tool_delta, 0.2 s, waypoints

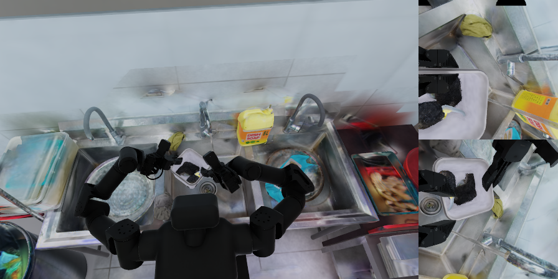R -23 1025 490, -37 73 57, 78 -8 61, 49. L -184 1099 570, 38 78 49, 81 -2 -59, 10. Camera 1254, -1 84 54, 100 2 0

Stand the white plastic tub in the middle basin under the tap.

R501523494495499503501 L495439473508496509490
